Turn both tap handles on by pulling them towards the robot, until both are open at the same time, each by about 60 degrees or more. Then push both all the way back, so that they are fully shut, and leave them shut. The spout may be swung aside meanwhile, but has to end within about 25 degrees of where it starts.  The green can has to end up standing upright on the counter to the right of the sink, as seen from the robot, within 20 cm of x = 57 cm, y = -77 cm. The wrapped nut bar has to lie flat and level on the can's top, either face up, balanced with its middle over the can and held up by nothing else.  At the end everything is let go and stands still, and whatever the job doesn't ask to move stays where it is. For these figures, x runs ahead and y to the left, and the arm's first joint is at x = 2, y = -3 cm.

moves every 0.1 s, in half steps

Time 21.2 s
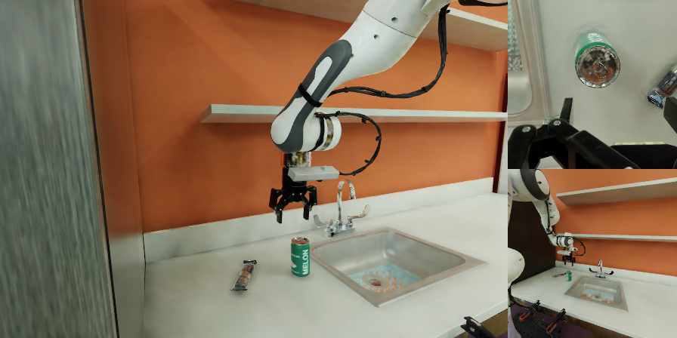C507 R527567430496600503407497463084e580442339

R531574474492502491500
R530554481496502492500
R528534487498502493500
R526520487
R526512487
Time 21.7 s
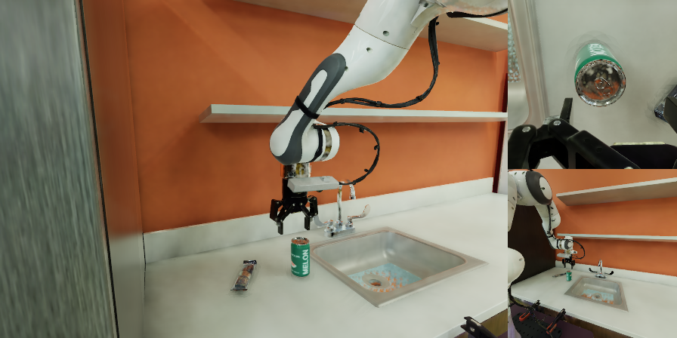C507 R527573428498600500407498463084e578444342

R526512487
R527512485
R527512485
R524510486
R519506489
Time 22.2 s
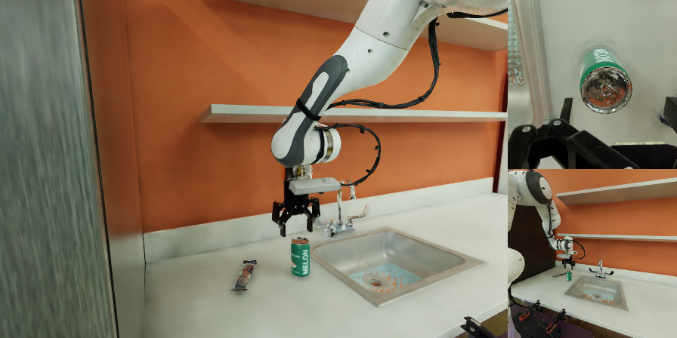C507 R529575427500600500407500464084e578444342

R512500494
R505496497
R501494498
R498492499
R498494499
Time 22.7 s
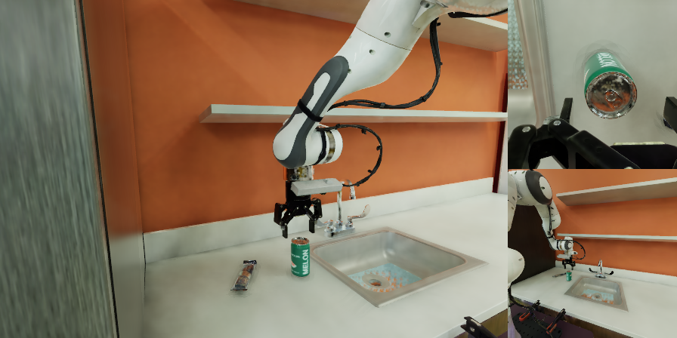C507 R530575427500600500407500464084e579444342

R498494499
R500498497
hold
hold
hold
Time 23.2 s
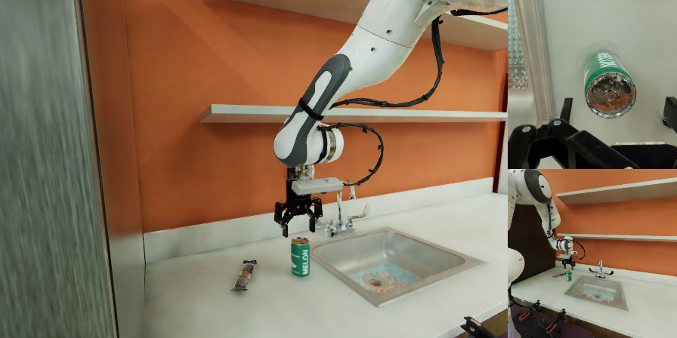C507 R531575427500600500407500464084e579443342

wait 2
R499516502
R500532503
R502550504
R502564507
R501566508
R501562511
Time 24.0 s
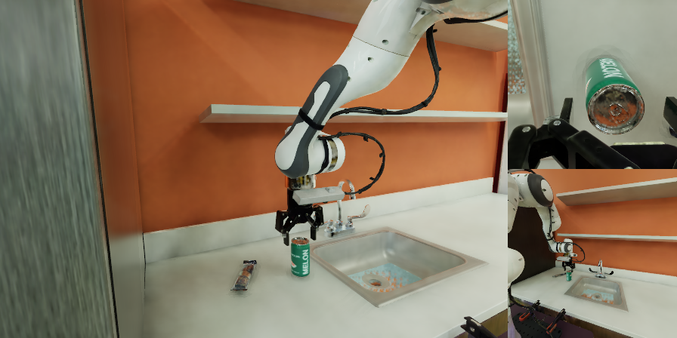C507 R531581426500600501407500464084e577445344

R500544510
R499528512
R497516510
R497510510
R497510510
R497510510
R497510510
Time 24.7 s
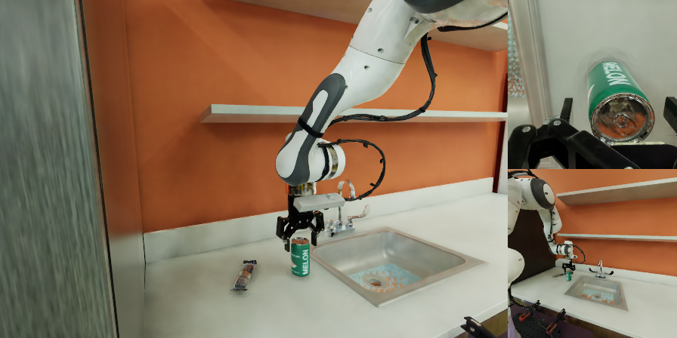C507 R532585426501600500407501464084e576447346

R495508509
R494506508
R493502505
R495500503
hold
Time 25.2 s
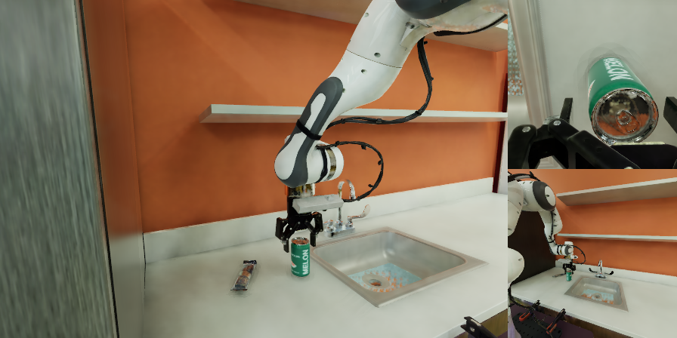C507 R531586428500600501407501464084e576448347

hold
R501498496
R501498496
R501498496
R501498496
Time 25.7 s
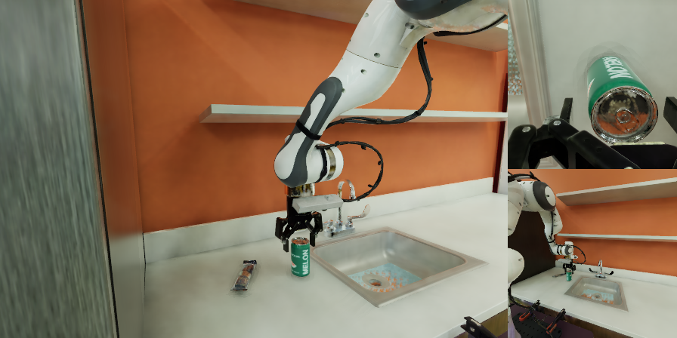C507 R531586428500600500407500464084e575448347

R501498496
R501498496
R501498496
R502498497500500500460
R502498497500500500460
R502498497500500500460
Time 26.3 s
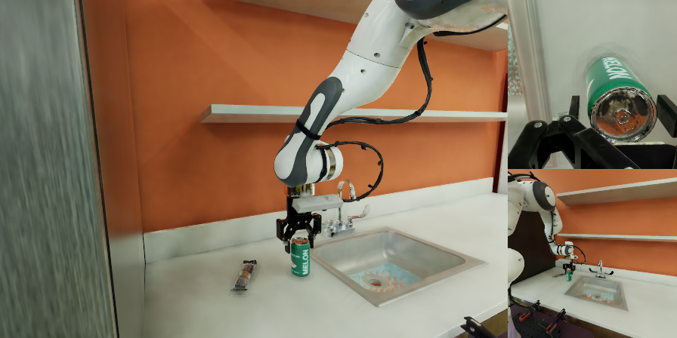C507 R531586428500600500407500464067e575448347

R502498497500500500460
R502498497500500500460
R502498497500500500460
R501498498500500500460
R501498498500500500460
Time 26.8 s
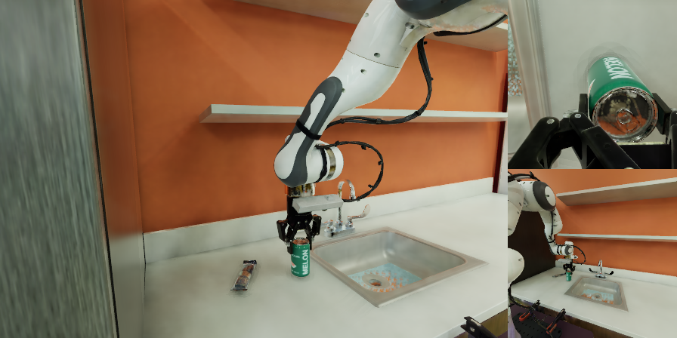C507 R531586428500600500407500464058e576448347

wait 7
R501476498
R501456498
R518418504
R534386509502502501490
R587400523502506501490
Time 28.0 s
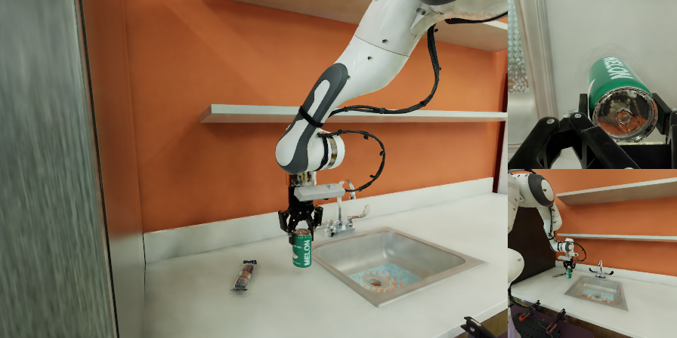C507 R534577428500600499407500464057e579444344

R632426533502512501490
R666462539502514501490
R677488540500516500490
R673500539501516498490
R667500540503514500490
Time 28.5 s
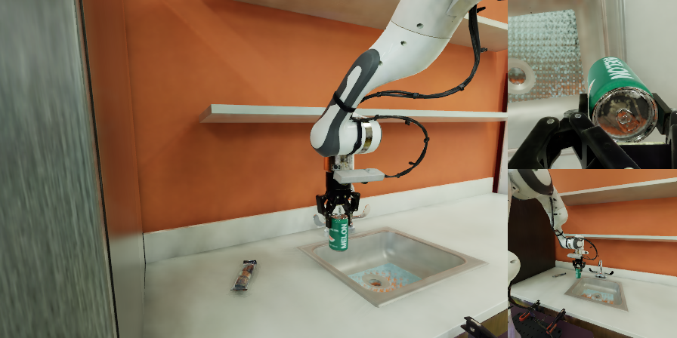C507 R565570435500600498404500473057e589440340

R662498544503514500490
R659494547504514501490
R661494551504514501490
R663494555504514501490
R664496560503514500490
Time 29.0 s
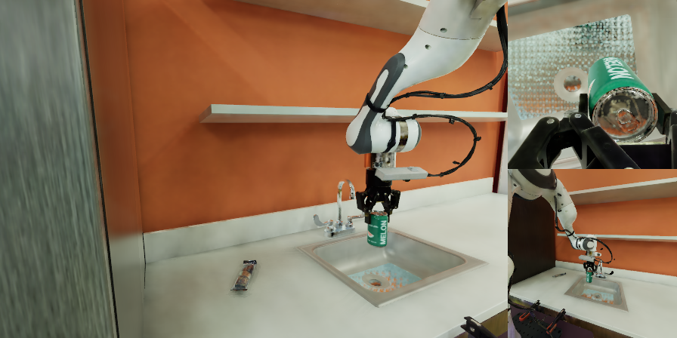C507 R598570440499600499402499483057e597440342

R666498567502514497490
R668502571502514497490
R669506573500514497490
R671510574500514497490
R674510576500514497490
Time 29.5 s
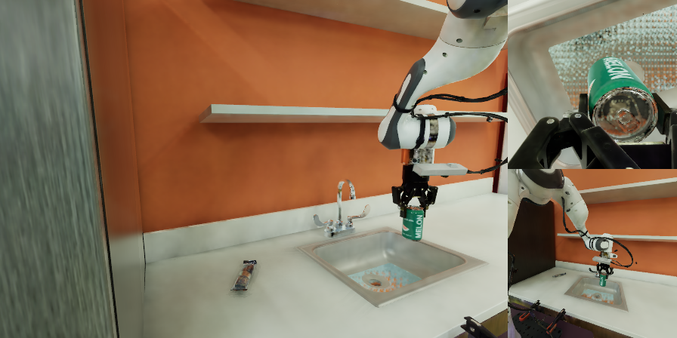C507 R630569447498600500400498493057e604444348

R677512579500514497490
R677512579498514496490
R679512580499514494490
R680514581499514494490
R682514580499514494490
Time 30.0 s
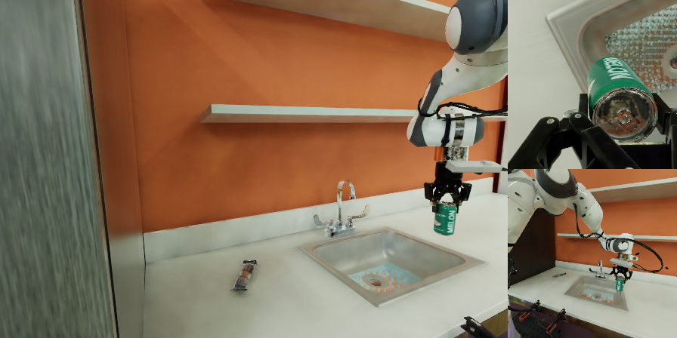C507 R662568454498600501400498503057e613453358

R685516579498514496490
R686516581498514496490
R688518582498514496490
R667542576499512494490
R645564571499508494490
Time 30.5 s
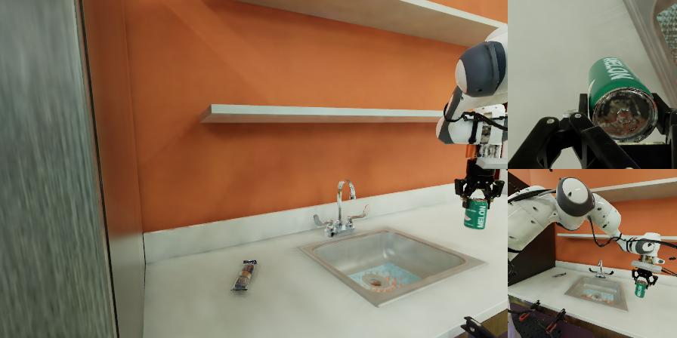C507 R694569462497600501401497514057e627468368

R593590560499504494490
R552606551
R522594543
R512572537
R513548536502500494490
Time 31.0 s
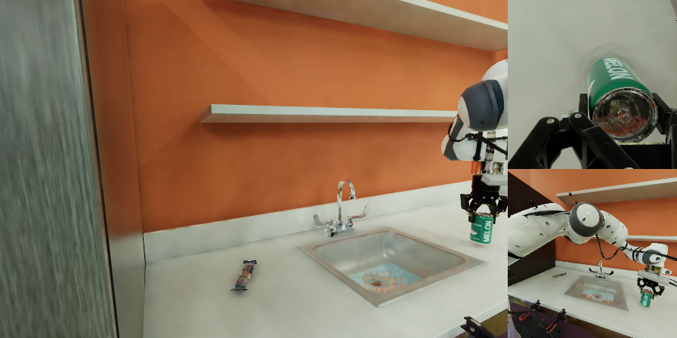C507 R701583465497600499401497514057e634483374

R516534531502500494490
R517524526502502494490
R516518525502502494490
R514516521502502494490
R512516520502502494490
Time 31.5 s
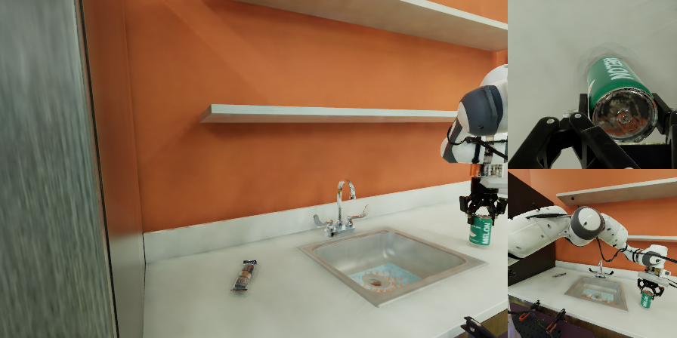C507 R702585466498600499401498514057e634486375

R512516520
R512516520
R511514519
R510510516
R508506509
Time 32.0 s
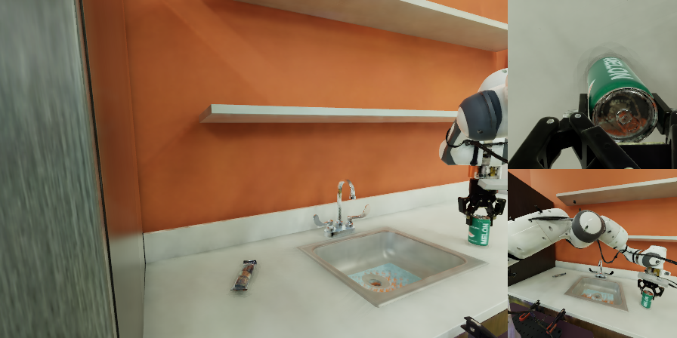C507 R702586469499600500401499515058e635488375

R506504502
R504504498
R504504495
R502504494
R501504496
R501504496
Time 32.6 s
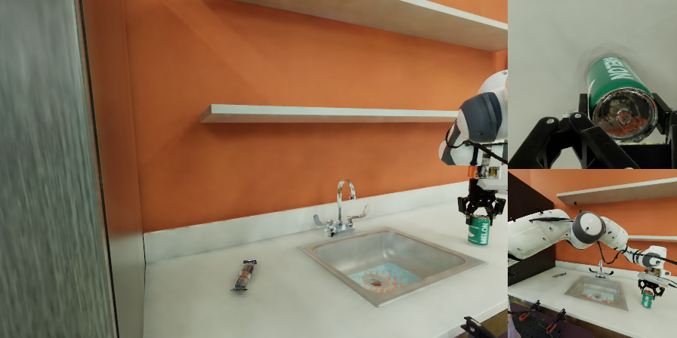C507 R703586469500600500401500515058e635489376

R501504496
R501504496
R501504496
R501504496
R501504496499500502526
